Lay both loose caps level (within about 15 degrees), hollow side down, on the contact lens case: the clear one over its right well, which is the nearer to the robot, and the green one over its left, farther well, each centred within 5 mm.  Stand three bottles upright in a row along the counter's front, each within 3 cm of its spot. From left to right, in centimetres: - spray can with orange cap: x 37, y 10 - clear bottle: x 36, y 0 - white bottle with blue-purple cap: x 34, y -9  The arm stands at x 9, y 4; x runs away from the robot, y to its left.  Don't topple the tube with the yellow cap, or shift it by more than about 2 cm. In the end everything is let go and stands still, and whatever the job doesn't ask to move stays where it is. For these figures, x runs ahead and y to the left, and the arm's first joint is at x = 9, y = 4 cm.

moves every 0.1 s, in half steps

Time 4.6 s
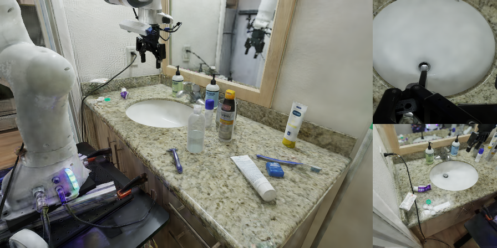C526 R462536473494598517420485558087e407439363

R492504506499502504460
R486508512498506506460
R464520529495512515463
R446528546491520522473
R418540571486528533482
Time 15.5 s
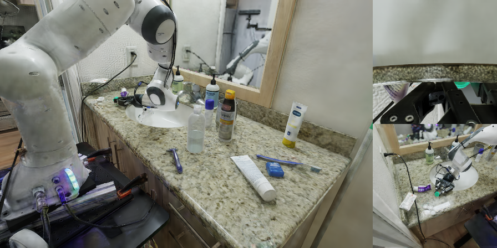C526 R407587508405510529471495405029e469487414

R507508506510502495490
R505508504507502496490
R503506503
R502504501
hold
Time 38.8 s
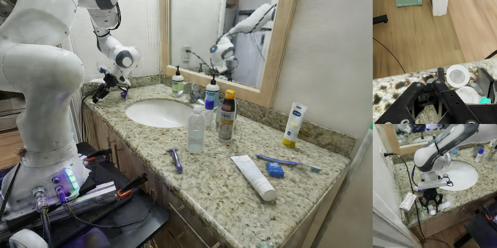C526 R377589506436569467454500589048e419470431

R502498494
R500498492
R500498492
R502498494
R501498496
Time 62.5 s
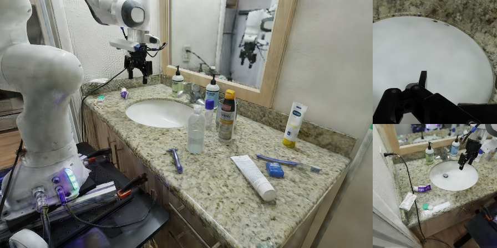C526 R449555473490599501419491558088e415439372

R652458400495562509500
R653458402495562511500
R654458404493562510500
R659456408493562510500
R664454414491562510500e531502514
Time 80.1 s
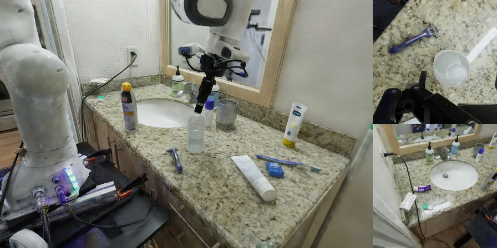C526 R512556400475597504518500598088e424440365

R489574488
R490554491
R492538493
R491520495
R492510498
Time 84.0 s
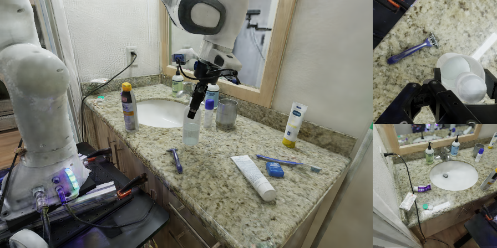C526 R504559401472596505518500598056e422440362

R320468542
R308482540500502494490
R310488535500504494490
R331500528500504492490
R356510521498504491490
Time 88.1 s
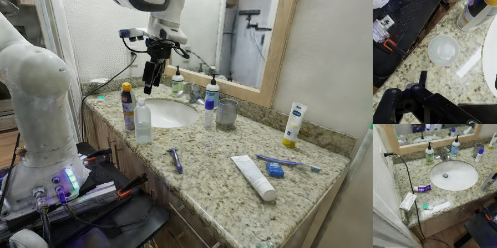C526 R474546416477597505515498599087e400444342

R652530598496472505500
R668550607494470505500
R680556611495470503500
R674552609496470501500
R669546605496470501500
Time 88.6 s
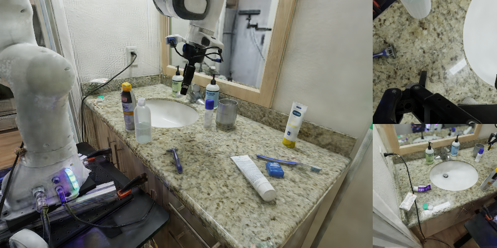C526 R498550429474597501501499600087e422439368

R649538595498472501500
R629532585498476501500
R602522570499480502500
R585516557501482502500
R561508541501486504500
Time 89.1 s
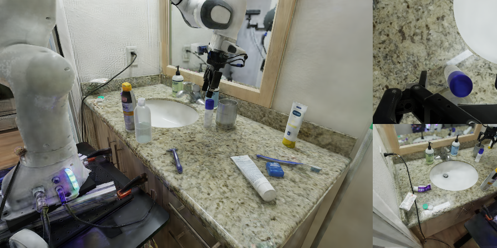C526 R522557443476597496488501599087e439448393

R543502532503490505500
R524500524503492503500
R511498520503494503500
R502496515503496503500
R496494513505496504500
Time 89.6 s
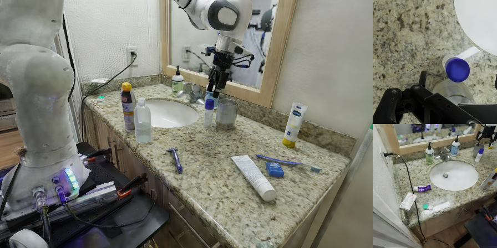C526 R527558445475597494486503599087e443452398

R496496513505496504500
R495496511506496502500
R495498509
R496498507
R496500505
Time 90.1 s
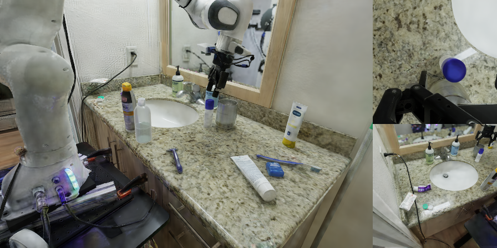C526 R526558446474597495484500599087e443452398

R499498504
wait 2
R498506499
R499514498
R497534497
R498556493
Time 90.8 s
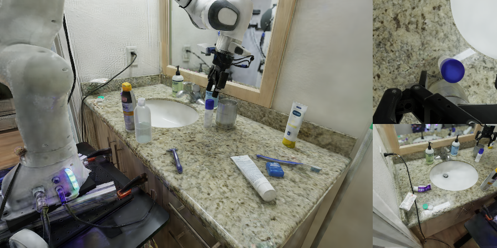C526 R526558447474596496484500599087e443452398

R498576491
R498590491
R498586491
R498578491
R498558493
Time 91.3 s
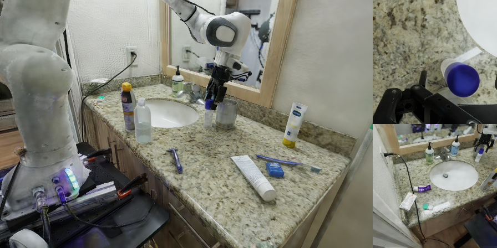C526 R526572445473596495484500599087e446455401

R499540496
R499524498
R501514498
R501510498
R499510496
R499510498
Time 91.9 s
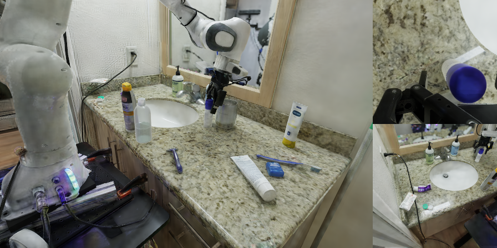C526 R526575445473596495484500599087e447456402

R499510498
R497508497
R497504497
hold
R498496499
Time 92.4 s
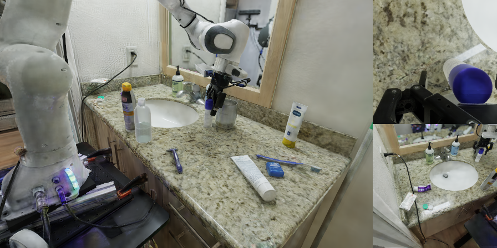C526 R526576445474597496484500599087e447456402

R498494501
R498494501
R498494501
R496496501
R496498499
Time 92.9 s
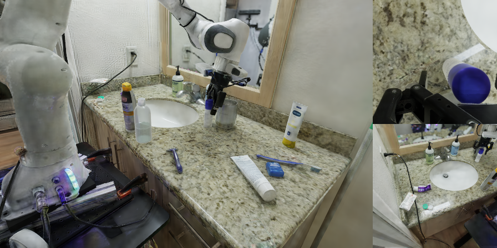C526 R526576445475597496484500599087e446455402

hold
hold
hold
hold
R500500500498500499460
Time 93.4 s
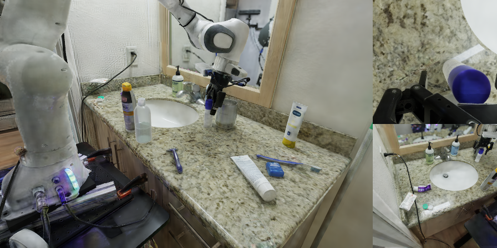C526 R526576445474597496484500599086e446455402

R502500501498500499460
R502500501498500499460
R502500499498500499460
R502500499498500499460
R503500497498500499460
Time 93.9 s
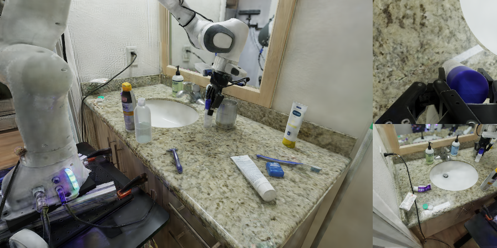C526 R525576445474597496484500599044e446455402

R503500497498500499460
R503500497498500499460
R503500497498500499460
R502500499498500499460
hold
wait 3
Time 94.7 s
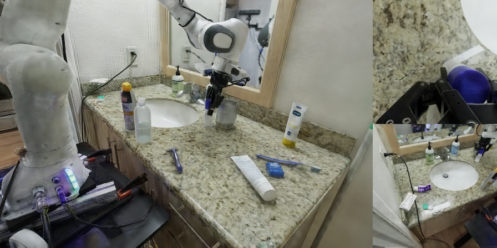C526 R525576445475597496483500599041e446455402

R502490499
R502482499
R497456495499504502490
R488430490
R456426459501510502490
R427432432502514501490
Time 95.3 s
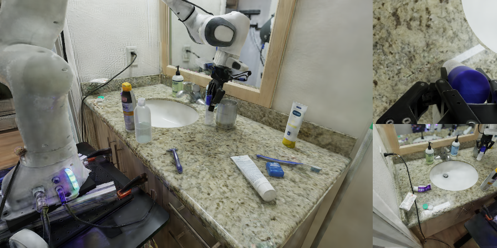C526 R525569442476597495485502599041e443452398

R392456401503520503490
R364476382503524503490
R352492374506526502490
R348498375507526498490
R347498378509524498490
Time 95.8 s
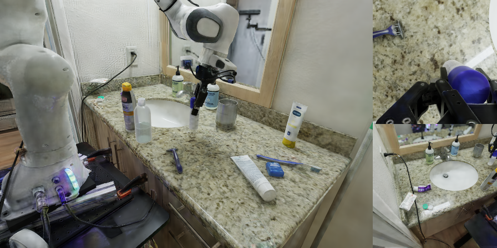C526 R507567420473596495499505600041e430442378

R350496382509524497490
R357492386512526495490
R366492389512526495490
R383500404512524493490
R399510419511520493490
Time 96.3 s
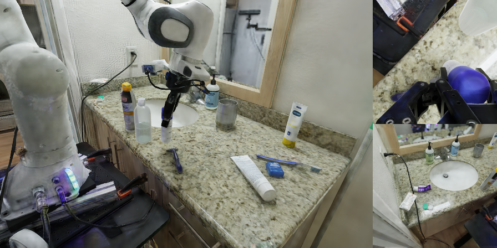C526 R484568398471596500513504599041e413440354

R430528448509516492490
R455544470508512494490
R479542487506508495490
R493536494503504497490
R504520495
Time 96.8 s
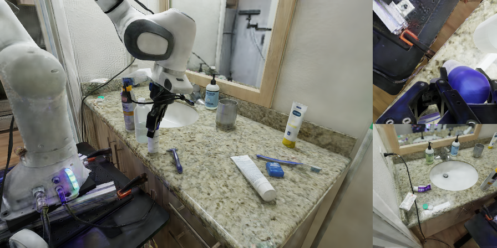C526 R475574393473596504518501598041e405442346

R508510494
R510506495
R510502495
R510502495
R507502496
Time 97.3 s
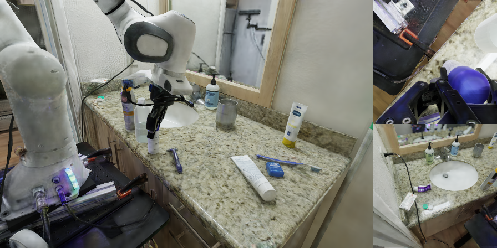C526 R475575393473596504518501598041e406441347

R507502496
R506502495
R504502495
hold
hold
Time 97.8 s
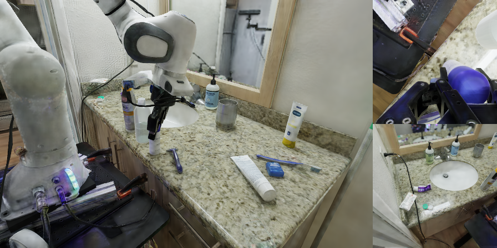C526 R476576393474596505519500598041e406441347

hold
hold
R499498502500500500533
R499498502500500500533
R499498502500500500533
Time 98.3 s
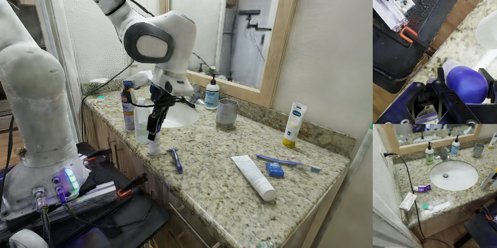C526 R476576392474596505518500598053e406441347

R499498502500500500526
R499498502500500500517
R499498502500500500508
hold
hold
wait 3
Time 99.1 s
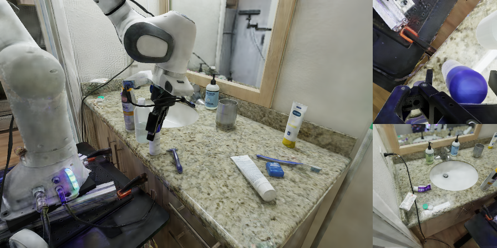C526 R476576393474597504518500598074e406441347

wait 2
R499492502
R502484501
R504460499
R509438498
R511408497
R516386496
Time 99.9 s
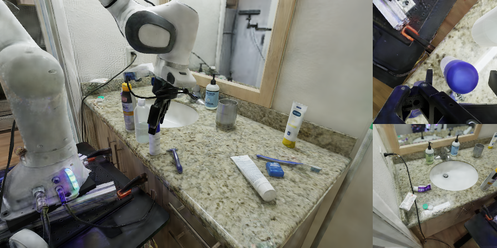C526 R478570393474597505517500598074e403442346

R514380496
R514382496
R508402494
R506418495
R501444496497504503500
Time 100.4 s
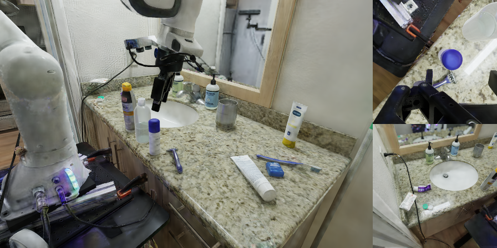C526 R481550392476597506517498599074e395445340

R501460496497504503500
R499476498497506503500
R496486499497506503500
R494492498497504503500
R494494498497504503500
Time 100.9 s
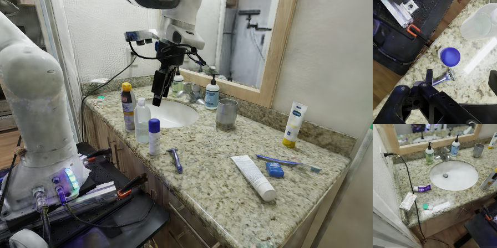C526 R482547392476597506517498599074e394446339

R494494498497504503500
R494494498497504503500
R496494499
R498494499
R500496500
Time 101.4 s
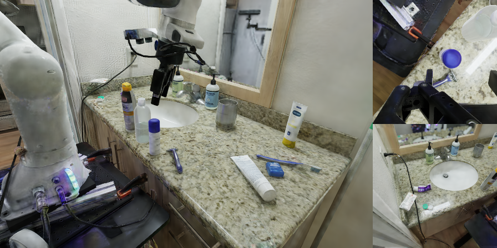C526 R481546392475597505519500598074e394446339

hold
hold
hold
hold
hold
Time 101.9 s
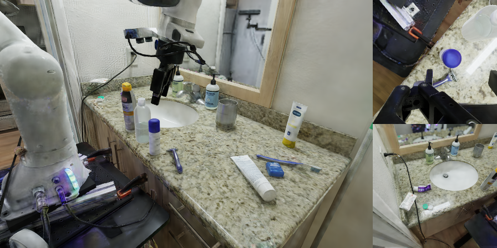C526 R481546392475597505519500598074e394446339

hold
hold
hold
hold
hold
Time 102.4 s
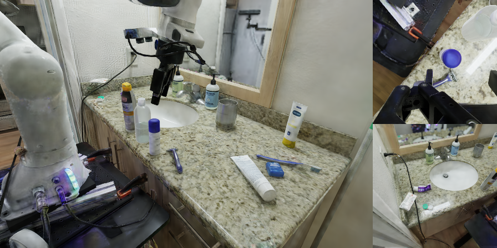C526 R481546392475597505519500598074e394446339

hold
hold
hold
hold
hold
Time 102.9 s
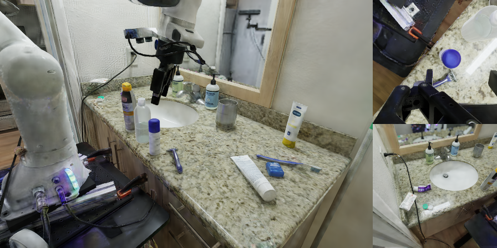C526 R481546392475597505519500598074e394446339

done
